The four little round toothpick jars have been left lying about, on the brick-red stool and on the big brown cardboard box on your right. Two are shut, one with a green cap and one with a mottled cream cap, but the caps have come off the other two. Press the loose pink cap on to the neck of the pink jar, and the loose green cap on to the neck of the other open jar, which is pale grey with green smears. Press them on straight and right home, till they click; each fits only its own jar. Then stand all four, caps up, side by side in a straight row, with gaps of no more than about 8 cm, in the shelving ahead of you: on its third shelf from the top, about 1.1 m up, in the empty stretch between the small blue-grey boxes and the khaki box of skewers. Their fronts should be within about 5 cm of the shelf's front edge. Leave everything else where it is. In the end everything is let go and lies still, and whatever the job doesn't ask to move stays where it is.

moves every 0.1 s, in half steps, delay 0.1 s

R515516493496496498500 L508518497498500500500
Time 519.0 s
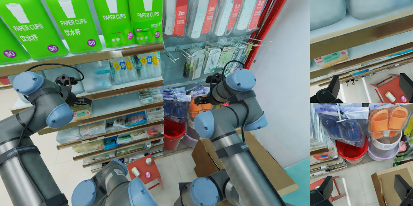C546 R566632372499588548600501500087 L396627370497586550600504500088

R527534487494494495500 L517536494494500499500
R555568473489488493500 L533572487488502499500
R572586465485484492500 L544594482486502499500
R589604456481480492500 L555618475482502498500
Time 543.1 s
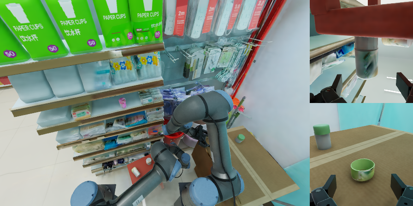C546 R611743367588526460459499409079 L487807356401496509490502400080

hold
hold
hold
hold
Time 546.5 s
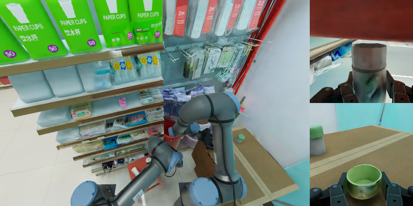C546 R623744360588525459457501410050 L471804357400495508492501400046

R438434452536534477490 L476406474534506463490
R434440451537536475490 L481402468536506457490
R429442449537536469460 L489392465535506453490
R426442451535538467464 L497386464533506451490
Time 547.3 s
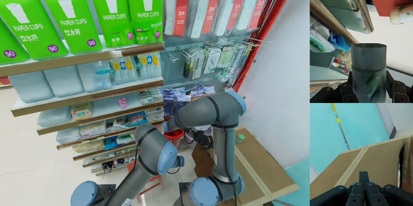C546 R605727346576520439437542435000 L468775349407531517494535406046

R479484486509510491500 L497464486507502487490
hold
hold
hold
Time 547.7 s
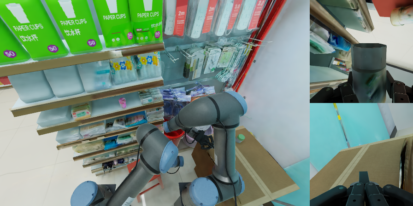C546 R605726346576521438436543437000 L468774348407533518495536407046

hold
R499504512497494506500
R496508524493488513500
R491518547487478529540
R488522559482470538540
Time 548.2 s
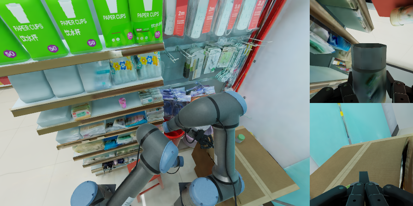C546 R604727348577523441437538432001 L467774348407533518495536407046

R487526569482466544540
R487526569480464544540
R490522561482470538540
R491520551485474533540
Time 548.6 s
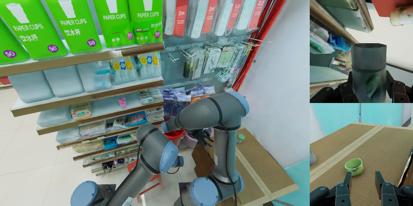C546 R602732360580538454446513417043 L467774348407533518495536407046

R493514533490482521532
R496510526492486515520
R499504512497494508508
R499500506
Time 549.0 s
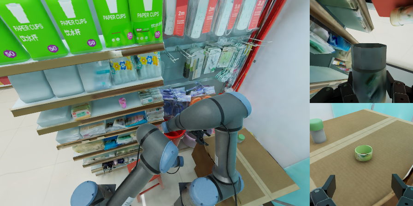C546 R601734367579546460455500411081 L467774348407533518495536407046

hold
hold
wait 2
R517510490496500496500
R532518479495500489500
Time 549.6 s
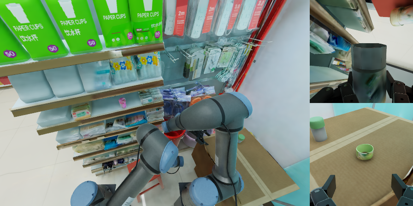C546 R601734367579547460455500411081 L467774348407533518495536407046

R556530465492500483500
R564536460490500479500
R573540455488500479500
R572540457488500479500
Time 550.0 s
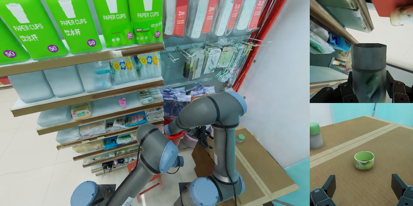C546 R611740361583537458455500411081 L467774348407533518495536407046

R566532460492500483500
R558528465493500487500
R545520474497500494500
R540518478
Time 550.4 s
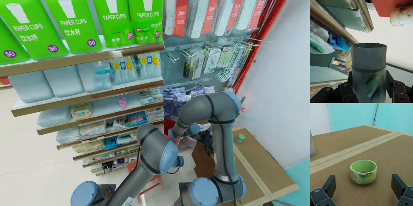C546 R622745354586526457455500411081 L467774348407533518495536407046

R536514481
R536514481
R532514485
R527512487
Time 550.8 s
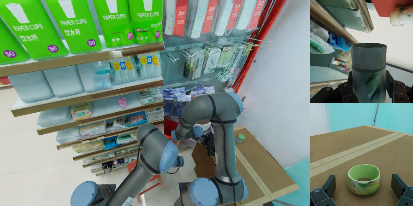C546 R629748351586525456455500411081 L467774348407533518495536407046

R515508491
R506502497
R500502500500498500460
R500500500500498500460
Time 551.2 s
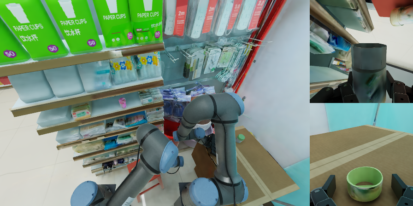C546 R631749350586525456455500411080 L467774348407533518495536407046

R500502500500500500460
R500500500500500500460
R500500500500500500460
R500500498500500500460
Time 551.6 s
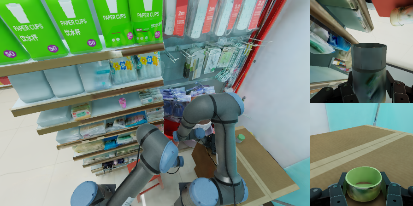C546 R631749350586525457455500411050 L467774348407533518495536407046

R500500502500500500460
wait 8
R498480498 L509480495503500494490
R498460498 L519460492505500486490
R475432490513510489490 L536422483508502475490
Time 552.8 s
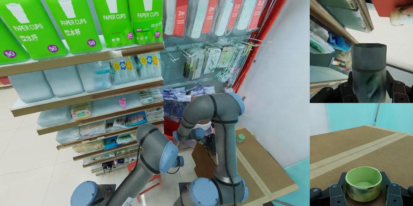C546 R631747350587525457455500411050 L468773348408534518495537407046

R454422481524518480490 L546400478509506465490
R428416473533526469490 L557376471512508457490
R420420470532526465490 L561368470514510455490
R413422467530526457490 L563364468517512453490
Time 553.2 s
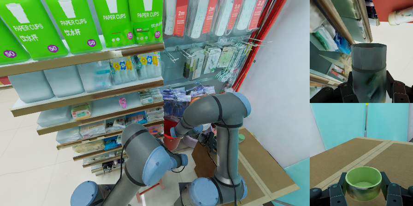C546 R622733346584520450447518417050 L476754343418552524501543410046

R411422467529524453490 L563364468517514451490
R409420467525522450490 L564366466519514448490
R409420467523520448490 L564366466519514446490
R407420467519518448490 L564366464521514446490
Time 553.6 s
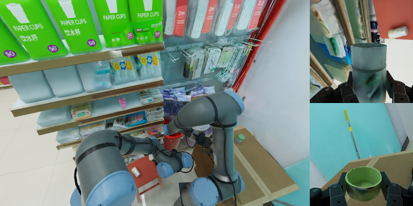C546 R606719340580505440445548431050 L488730338440571537509551415046

R405422467519516446490 L564366462519514446490
R401422466517518447490 L566366460523518448490
R399420464519518446490 L566368460523520450490
R397418464519520448490 L564374460526524458490
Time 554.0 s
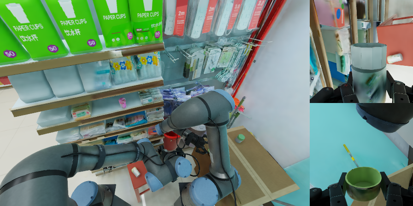C546 R589704334571487431459572444050 L500706331471581552519558421046

R397418464519518448490 L560380462527524466490
R395418464521518448490 L551400467526522476490
R391416463521518448490 L543416470524518484490
R391416463521518448490 L530442479517512490490
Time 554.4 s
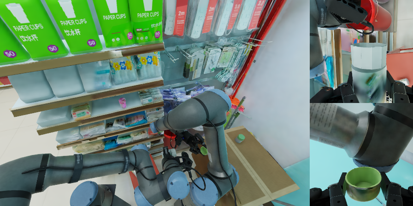C546 R570689327556474421481588458050 L510686324495574567521566428046

R389416463521520448490 L522456484513510493490
R393424466519518450490 L511478493506506497490
R394432470518516456490 L504488496
R410452475511510467490
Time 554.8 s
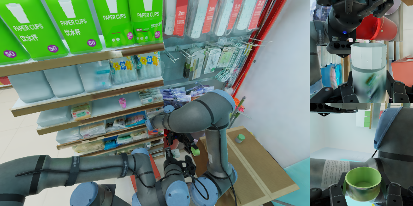C546 R550675321537470412506595470050 L514679322502569572519570432046

R420466480508506475490
R443486488503504486490
R454496494503502494490
R478502498
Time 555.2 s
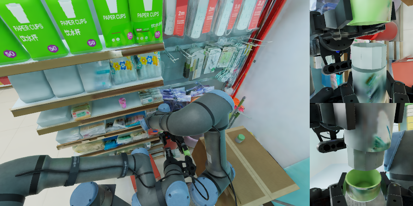C546 R536670318529470409519595474050 L514679322502569572519570432046

R490502499
hold
hold
R498500502486502499490 L500500500506498501490
R494498501470504495490 L500500502510498501490
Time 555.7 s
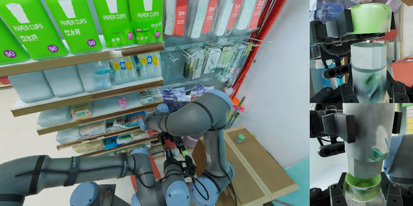C546 R534670318528469409519595474050 L514678322502569572519571432046

R492498503452506493490 L500500502516496502490
R490496503446506493490 L498500502518496502490
R494498503456506496490 L498500500516496502490
R496498502470504497490 L498502502512498501490
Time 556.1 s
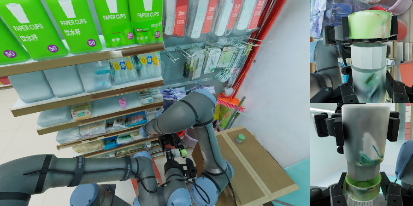C546 R533669318524445420521583448050 L514678322500562579520577440046

R498500500486502499490
R498500500494500499490 L500504500
hold
hold
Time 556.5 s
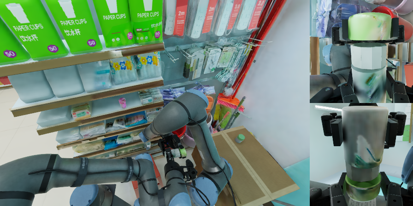C546 R532669318522437426521578440050 L514678322499559581520579443046

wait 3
R496500498
R494500497
R490500497
R490500499
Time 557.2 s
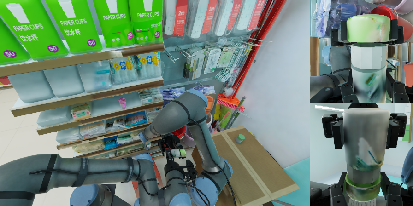C546 R532670318522437426521578441050 L514678322499559581520579443046

R488502499
R488502499
R492502499
R496500500
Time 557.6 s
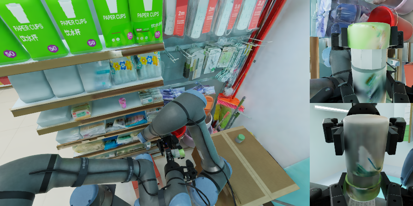C546 R530670318523437425521578441050 L514678322499559581520579443046

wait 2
R490500499
R484502498
R478504500
R480504500
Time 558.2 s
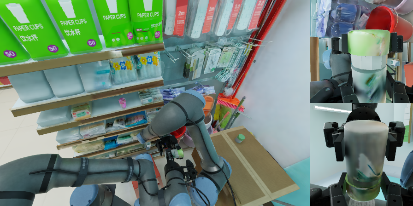C546 R528670318523437425521578441050 L514678322499559581520579443046

R482502498
R484502498
R484502498
R482502498
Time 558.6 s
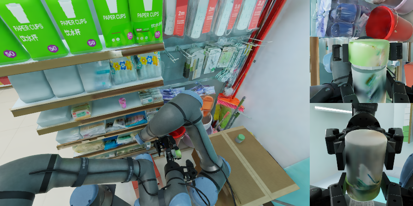C546 R525671317523437425520578441050 L514678322499559581520579443046

R490500499
R492500499
R494500499
R494500499
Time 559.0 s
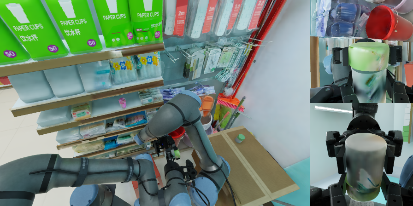C546 R524671317523437426520578441050 L514678322499559581520580443046

R494500499500500498515
R494500499500500498515
R494500499500500498515
R498500500500500500510
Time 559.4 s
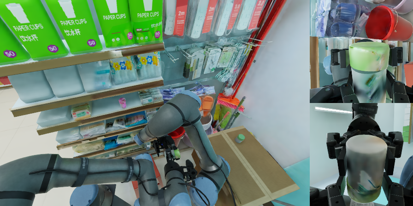C546 R524671317523437426521578441060 L514678322499559581520579443046

hold
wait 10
R494514518
R489528533
R521550552495498514500
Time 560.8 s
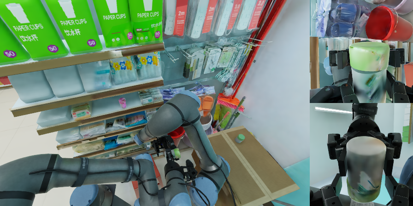C546 R523672319523437426521578441065 L514678322499559581520579443046

R555560556489494527500
R601566554484492545500 L480498504505498494490
R618562548483490551500 L457498506509496487490
R634558543481490556500 L414494514518490476490
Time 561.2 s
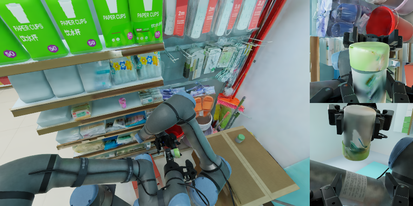C546 R534683328537438431509576436065 L512678322500557582522580444046

R635558541481488556500 L388488519523484470490
R634556543480490558500 L364484533526476464490
R632556545482490559500 L357482541526474462490
R630554549482492559506 L356482558524468460490
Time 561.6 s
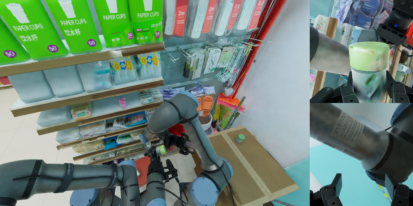C546 R558693336563448442487567427065 L492676326501545589543580459046

R628556548484490559506 L361482569524464462490
R626556548484490561509 L371482586520458462490
R626558548486490561500 L379484593518456462490
R626558548486490559506 L388486604518458460490
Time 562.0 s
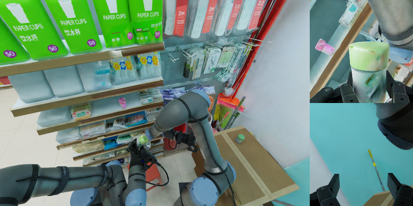C546 R581704345582471451469550419073 L468672340489533594569570484046

R628560550486490559500 L393488610520458460490
R628560550486486557505 L397488615522462460490
R630560553486484557500 L400488617524466458490
R628556552489482551500 L402486617530474457490
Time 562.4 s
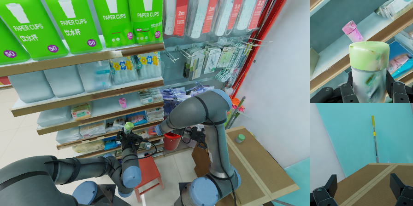C546 R604715355591499459461529413078 L448669360472526593586550512046

R626552552489484547500 L404486621534478455490
R616546549490484537500 L408484620536484457490
R610542549491484531500 L410486622536488459490
R604538548492486525500 L418492619531492467490
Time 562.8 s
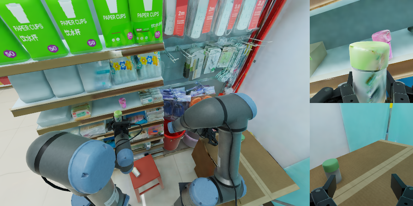C546 R626725365592523468464512407080 L431666382466514593593520531046

R602536546492488521500 L425496615527496472490
R594534543492490517500 L442506605516498483490
R587530540495490514500 L451512596509500491490
R571524533495492510500 L471522572
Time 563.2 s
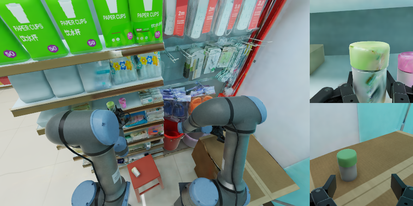C546 R644731373590534474471504404080 L419666402465505593594500535046

R560520524497494508500 L477528554
R543514516497496506500 L489532527
R531508509 L493530511
R516504504 L500520500
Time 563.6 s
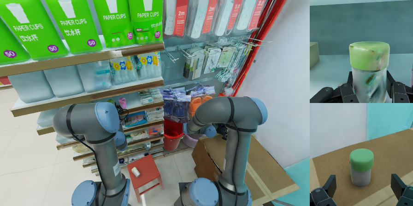C546 R654735378590538476474500403080 L415670411465505594594499535046

R508500501 L500510500
hold
hold
hold
L500500500500500500515
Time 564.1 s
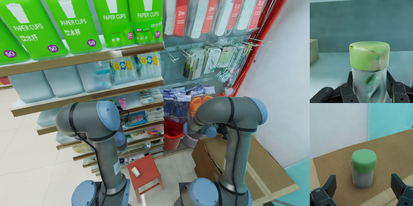C546 R655735378589538476474500403080 L415672411465505594594499535046

L500500500500500500515
L500500500500500500515
L500500500500500500509
hold
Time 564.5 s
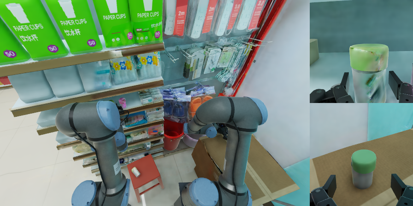C546 R655735378589538476474500403080 L415672411465505594594499535061

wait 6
R515512495 L508494479
R531522491 L516490459
R550536485 L529492424494498497500
R556540483 L537498407490496495500
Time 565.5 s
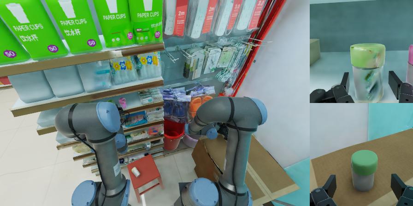C546 R659737377590538476474501403080 L417671406465505593594500535061

R552538483 L549528392481494492500
R544530486 L551554392473492489500
R531520489 L552592400463490486500
R527516493 L547608410461488486500
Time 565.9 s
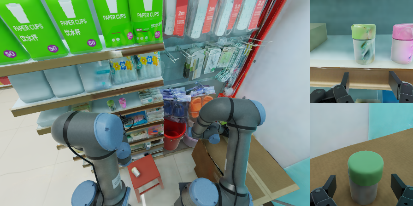C546 R668743375590538476474500403080 L425678388462520590592500539061

R515510495 L543628426459488488508
R506508497 L541634434461490490508
R498504498498498500460 L536640443461490492512
R498504498498498500460 L533644447463490492505
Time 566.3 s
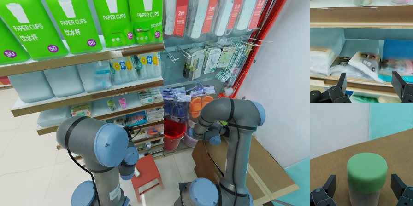C546 R671744374590538476474500403079 L433701374458545579589504545069

R498504498498498500460 L527644450463490490508
R498504498500500500460 L525646452463490488505
R498504498500500500460 L521646452461488484506
R498502500500500500460 L521648450460486482500
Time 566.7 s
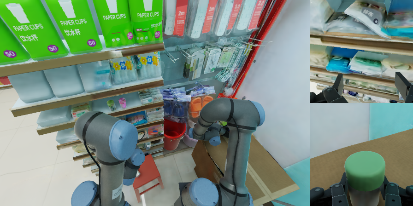C546 R671744374590538477475500403046 L438727365457565563587509549078

R500502500498500502460 L519646450458486478500
R500500500500500500460 L517646447456484476500
L517646447454482474500
L519646448452480473500
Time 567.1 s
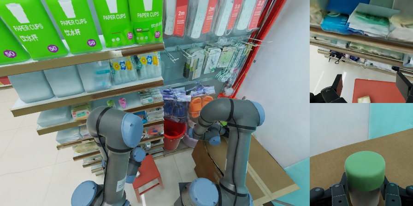C546 R670745374590538477475500403046 L442754356463584539583511554080

L521646450453478471500
L521646450453476469500
L519638452455476472500
L517630453456476474500
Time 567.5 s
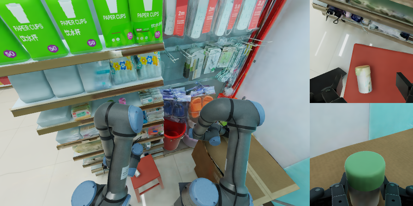C546 R670745374590538477475500403046 L446780347476597507577514562080

L514606459464480478500
L511588465472482481500
L508558475481488486500
L506544480487490491500
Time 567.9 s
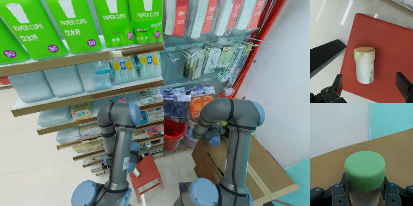C546 R670745374590538477475500403046 L448799340490598484572518567080

L503520490492496495500
L502508496
hold
hold
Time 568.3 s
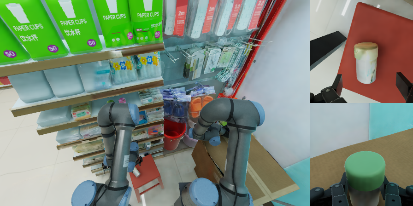C546 R670745374590538477475500403046 L449803338494598479570519568080

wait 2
L498520498
L497538492
L495560485500502500500
L494564483
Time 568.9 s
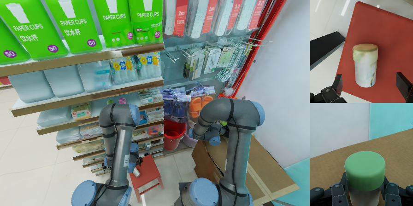C546 R670745374590538477475500403046 L449807337494598479570519568080

L495560485
L495548487
L497536492
L497530492
